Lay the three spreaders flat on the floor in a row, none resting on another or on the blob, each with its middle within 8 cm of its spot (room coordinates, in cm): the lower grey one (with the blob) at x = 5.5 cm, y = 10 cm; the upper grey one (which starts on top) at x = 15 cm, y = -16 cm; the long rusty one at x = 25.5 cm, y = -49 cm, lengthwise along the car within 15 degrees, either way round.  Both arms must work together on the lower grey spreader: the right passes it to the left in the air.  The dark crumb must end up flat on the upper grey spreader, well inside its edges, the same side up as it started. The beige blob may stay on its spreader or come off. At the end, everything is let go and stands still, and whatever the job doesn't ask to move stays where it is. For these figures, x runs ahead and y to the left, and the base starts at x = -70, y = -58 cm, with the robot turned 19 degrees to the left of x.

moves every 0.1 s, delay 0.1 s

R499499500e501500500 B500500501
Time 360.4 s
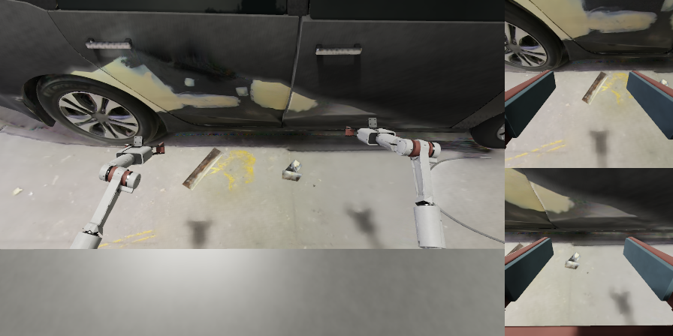C561 R604696403502568573600498499079e607652257 L401703390500567575600503498078e395655242 E500561

R500501498499501502500e506499500 L503503498
R498499497499502504500e510498500 L503503498
R497497497499503506500e514498501 L502501499
R495496495498503507500e519496502
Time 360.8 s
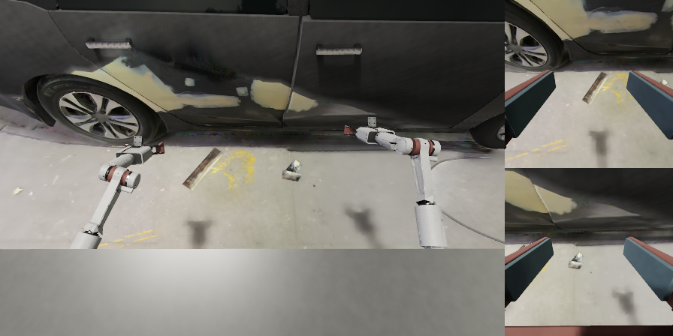C561 R602694402499569572600504497079e610652257 L401703390500567575600503498078e395655242 E500561

R494496493496503508500e523495503
R493497491495504509500e525494504
R493498488495505510500e528493503
R493500483494506510500e531491502
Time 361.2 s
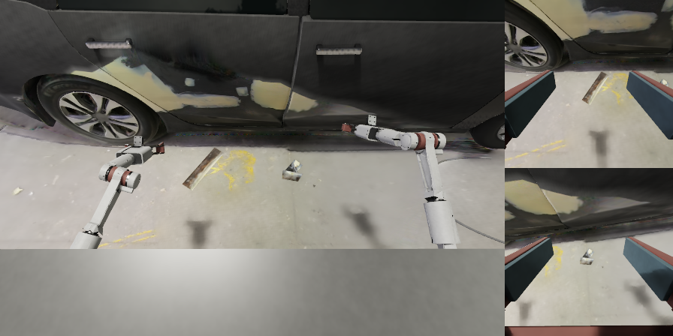C561 R597692399493573568598519490079e620649259 L402703390500567575600503498078e395655242 E500561

R494503479492507510500e532489503
R496507474490507509500e533488503
R499510469488508509500e534486502
R502512465487509508500e535484501
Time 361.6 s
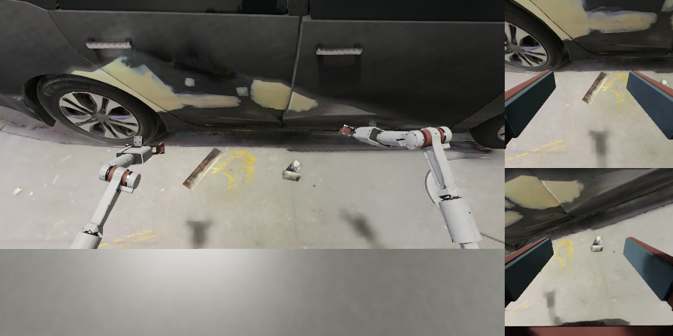C561 R593693390488579560593530478079e631645260 L402703390500567575600503498078e395655242 E500561

R506514460486511507500e535483500
R509517456485512506500e535482498
R514518453484512505500e534481497
R518518450484513503500e532480496
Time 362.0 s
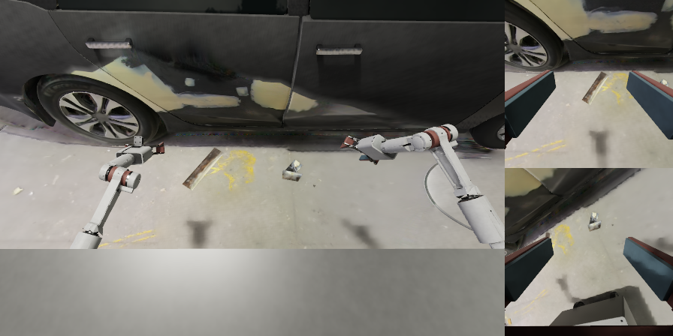C561 R594699371487590542582533453079e646638261 L402703390500567575600503498078e395655242 E500561

R521518448484514501500e531480495
R523517447484515500500e529480495
R525514448485515499500e526480494
R526512449486514499500e524481493
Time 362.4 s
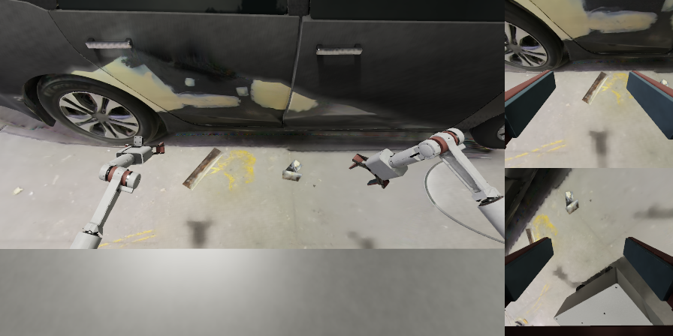C561 R602706349492597522569521430079e657630259 L402703390500567575600503498078e395655242 E500561

R526511452487513498500e521482492
R525509456488512497500e518484494
R521506462490511497500e515486495
R518504470492509497500e512489495
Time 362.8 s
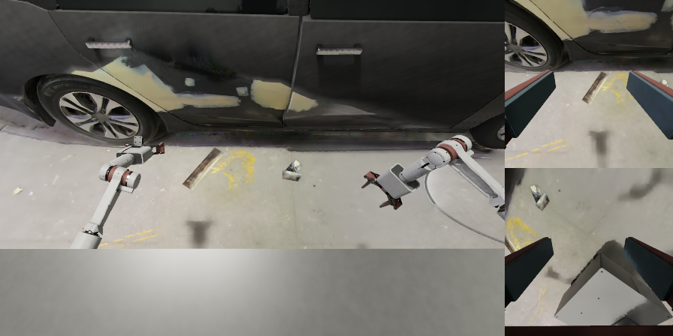C561 R609709333497600508557508418079e664624257 L402703390500567575600503498078e395655242 E500561

R514503477494506498500e509492496
R510502486496504499500e506495496
R506502493e503498497
R503501497
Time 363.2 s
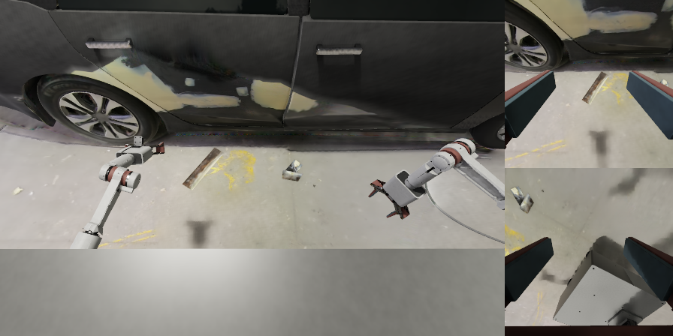C561 R613709325499600501551501414079e667621256 L402703390500567575600503498078e395655242 E500561

R503501498
R503501498
R503501498
R503502497
R502501498
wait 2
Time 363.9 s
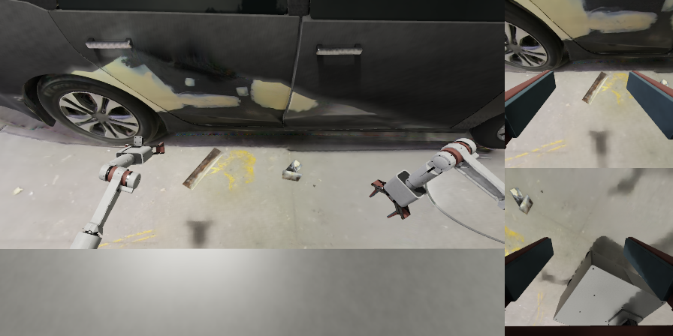C561 R613709325500600500551501414079e667621256 L402703390500567575600503498078e395654242 E500561

hold
L501500500500501500500e498500501
L504499501500504501500e492499503
L508498503499508503500e484497507
L512497503498513504500e475495511
L515496503498517504500e468493513
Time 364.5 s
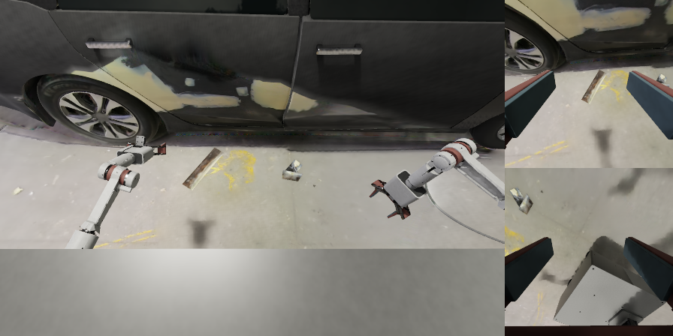C561 R613709325500600500551501414079e667621256 L405703390505568573599505489078e390654244 E500561

L516496500498520505500e463490515
L517496496497522506500e458487516
L517497490497524507500e454483518
L516498485496527507500e451478519
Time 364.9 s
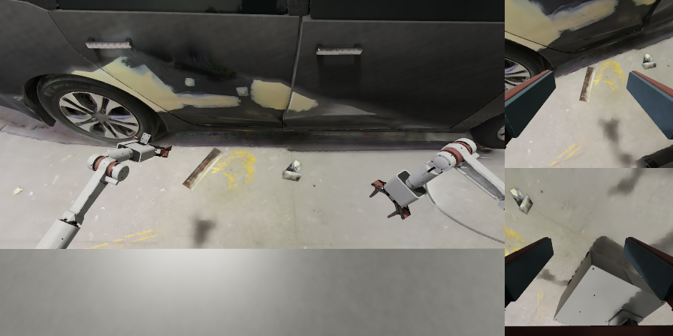C561 R613709325500600500551501414079e667621256 L413702388523572565588513454078e372648251 E500561

L514499478495528507500e451474520
L509499472496528507500e451470519
L505501465495528507500e452466517
L500501460494528506500e454463517
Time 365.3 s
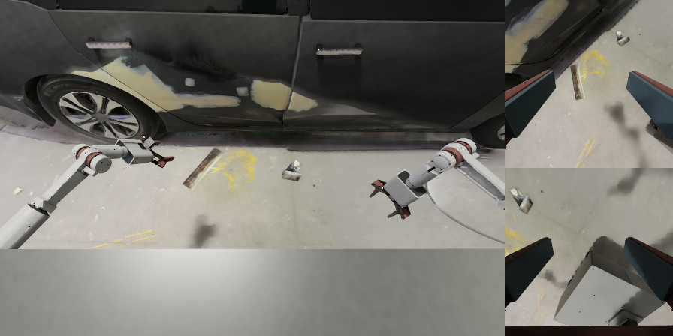C561 R613709325500600500551501414079e667621256 L419702376539580545560515421078e352636258 E500561

L495499457494527505500e457461516
L490498455494524504500e461460513
L487496455494522503500e465461511
L486494457494520502500e470462509
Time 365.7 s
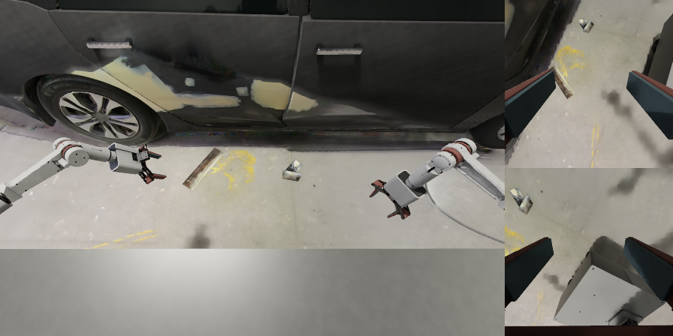C561 R613709325500600500551501414079e667621256 L418702359547585524529511405078e337622263 E500561

L485493460494517501500e475465508
L486492465495514501500e479469506
L488493472496511500500e484474504
L491494480497508500500e489481503
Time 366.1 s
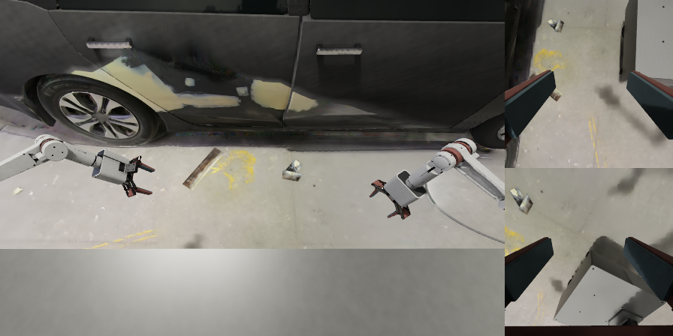C561 R613709325500600500551501414079e667621256 L412699342550586504503503400078e327608266 E500561

L494496488498504500500e494489501
L497498495e497495500
hold
hold
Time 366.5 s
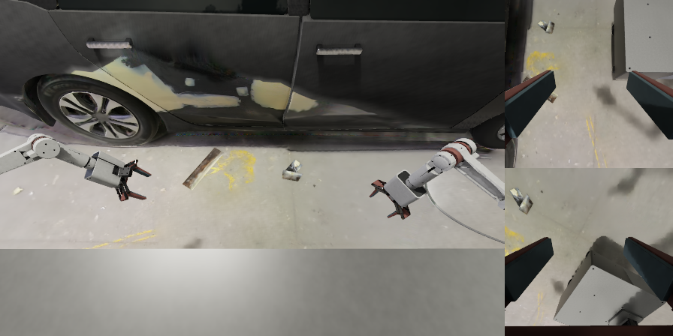C561 R613709325500600500551501414079e667621257 L410698339550587501500501400078e325604267 E500561

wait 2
B504502504
B509504508
B513506512
B517508514
B518508515
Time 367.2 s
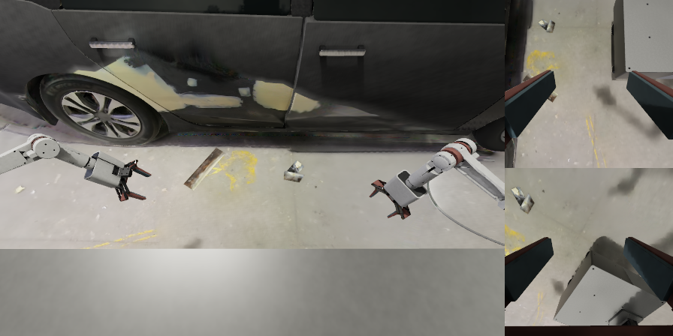C561 R612709327500600500551501414079e667621259 L409698339550587501501501400078e324604267 E500561

B518508516
B518508516
B518508516
B518508515
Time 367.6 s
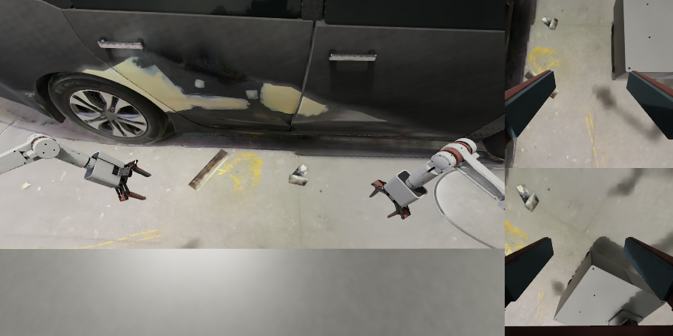C562 R612702324500600500553501415079e668614257 L409690333550587502502501400078e325597259 E500561

B518508515
B518508515
B517508515
B517508516
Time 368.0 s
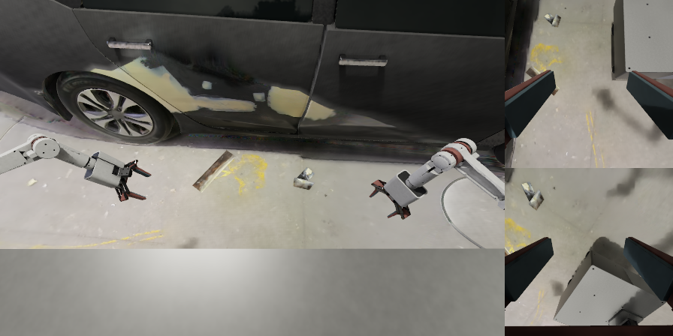C562 R611706325500600500552501414079e666618257 L408694336550587501501501400078e324601263 E500561

B517508516
B518508516
B518508516
B518508515
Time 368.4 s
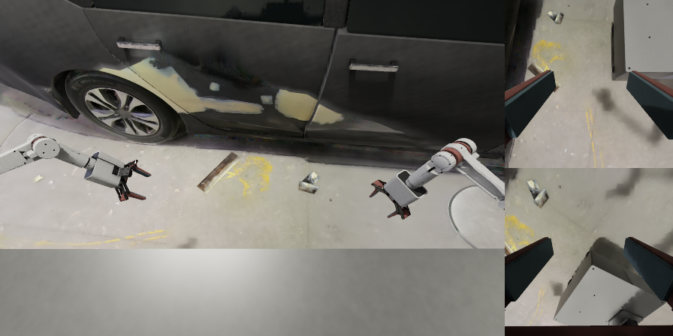C561 R609705323500600500551501414079e663617255 L406694336550587501500501400078e320600263 E500561

B518508515
B518508515
B518508516
B518508516
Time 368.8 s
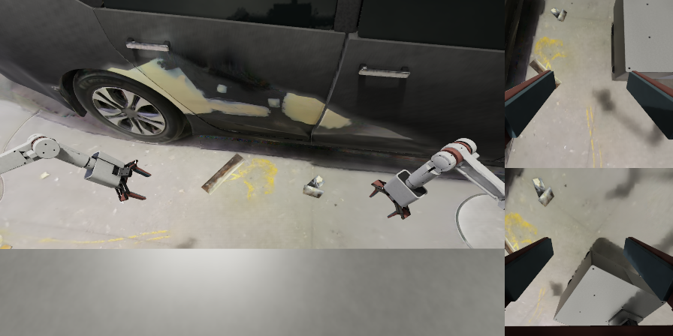C561 R611705325500600500552501414079e666617257 L407694336550587501501501400078e323600263 E500561

B518508516
B518508515
B518508515
B518508515
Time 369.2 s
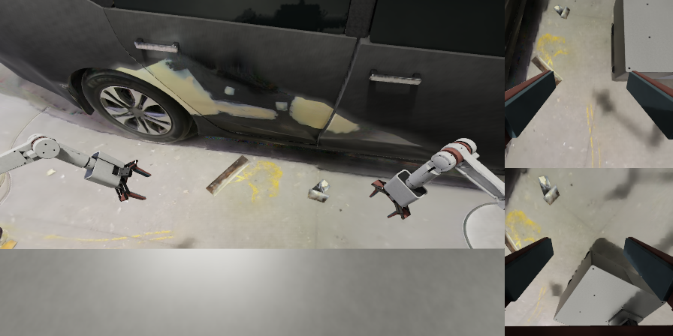C562 R615707323500600500551501414079e670619255 L412695336550587501501501400078e327602263 E500561

B518509516
B518509516
B518508516
B518508516
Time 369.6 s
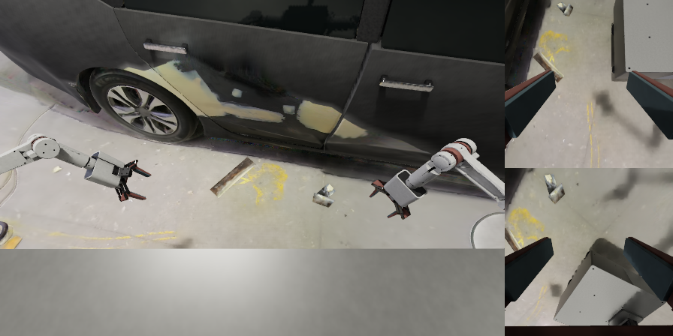C562 R609706322500600500551501414079e663618253 L406695335550587501500501400078e321601262 E500561

B518508515
B518508515
B518508515
B518508516
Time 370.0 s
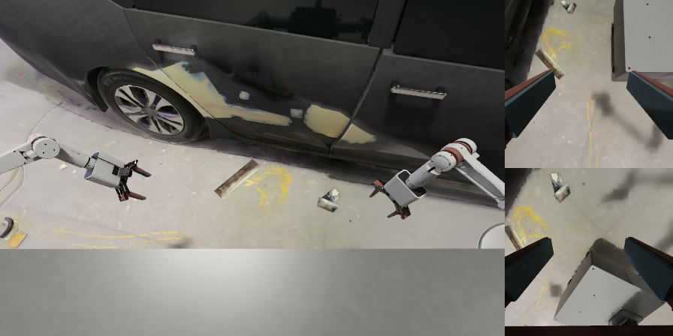C562 R612708322500600500551501414079e667620254 L409696334550587501501501400078e324603261 E500561

B517508516
B517508516
B517508516
B518508515
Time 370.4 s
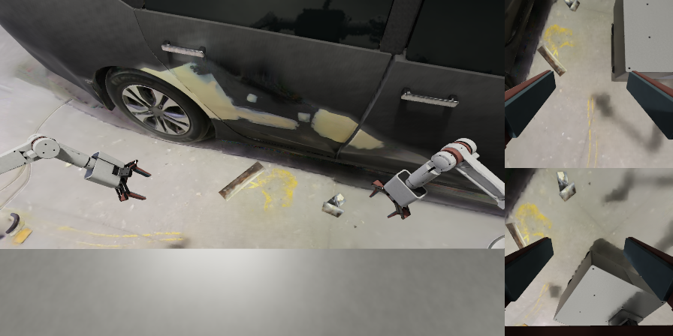C562 R610706322500600500551501414079e664618253 L407695334550587501500501400078e322601262 E500561

B518508515
B518508515
B518508516
B518508516
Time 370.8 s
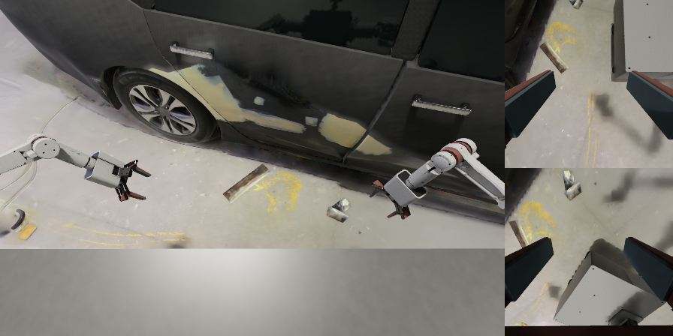C562 R614705325500600500551501414079e668617257 L411694337550587501501501400078e326600264 E500561

B518508516
B518508516
B518508515
B518508515
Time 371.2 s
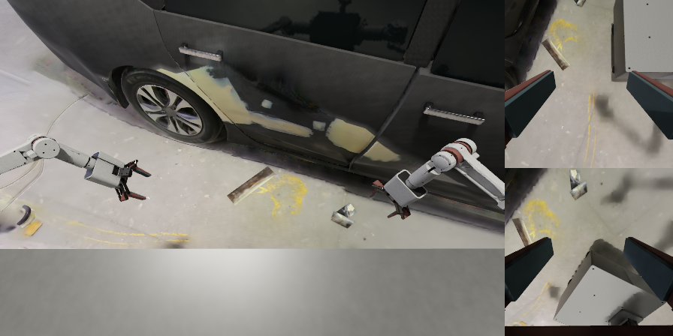C562 R613704322500600500551501414079e667616254 L410692334550587501500501400078e324599262 E500561

B518508515
B518508516
B518508516
B518507516
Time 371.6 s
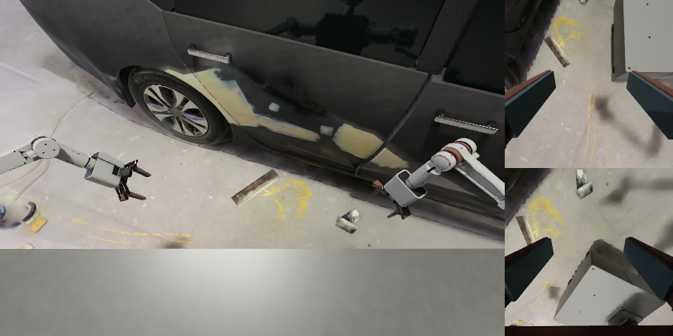C561 R612708323500600500551501414079e667620254 L409697334550587501501501400078e324603262 E500561

B518507515
B518507515
B518508515
B518508515
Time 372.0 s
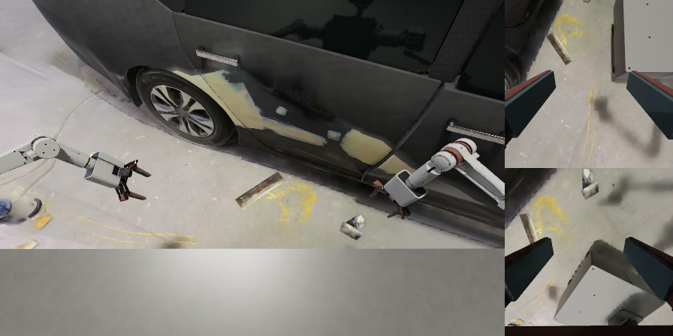C561 R614701323500600500551501414079e669613255 L411690335550587501501501400078e326596263 E500561

B518508516
B518508516
B518508516
B518508516
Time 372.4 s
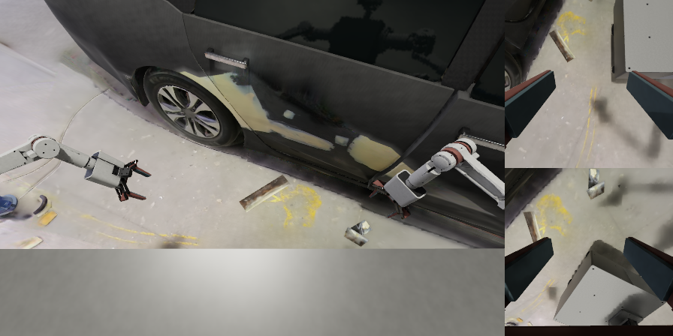C561 R613701325500600500551501414079e667613256 L410689337550587501501501400078e324596264 E500561

B518508515
B518508515
B518508515
B518508516
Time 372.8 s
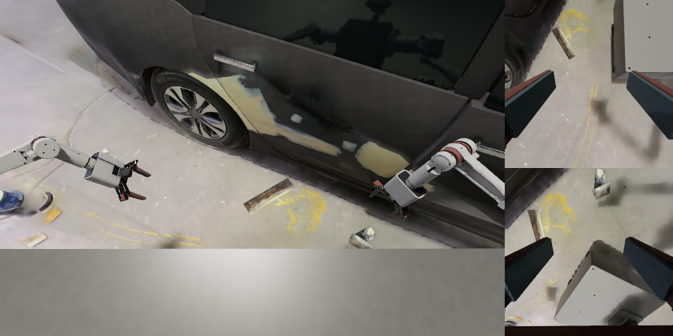C562 R614705322500600500551501414079e668617254 L410694333550587501501501400078e325600261 E500561

B518508516
B518507516
B518507516
B518507515
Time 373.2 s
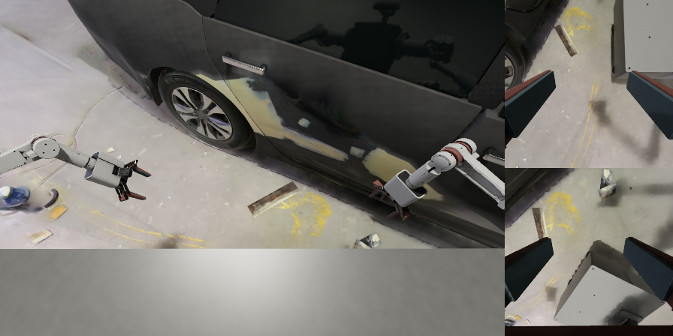C561 R616704325500600500552501414079e671616257 L413692336550587501501501400078e328599263 E500561

B518508515
B518508515
B518508516
B518508516
